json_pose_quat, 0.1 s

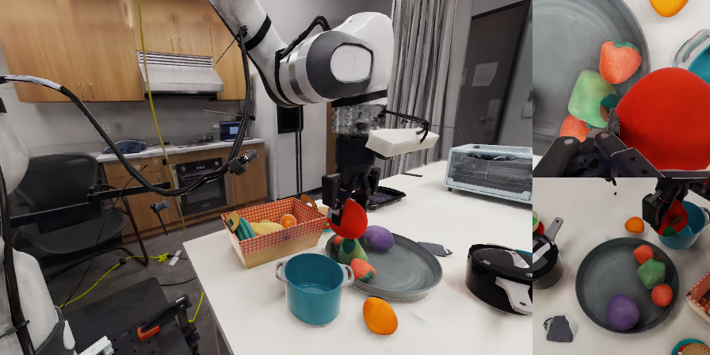R 506 -112 168, -2 2 -100, -99 14 2, 67. Camera 127 -328 374, 60 76 -27, 77 -63 -5
{"arm": {"position": [0.506, -0.112, 0.168], "rotation": [0.001, 0.655, -0.755, -0.013], "gripper": 0.067}}

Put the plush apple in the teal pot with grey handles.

{"arm": {"position": [0.470, -0.108, 0.170], "rotation": [-0.002, 0.649, -0.761, 0.000], "gripper": 0.027}}
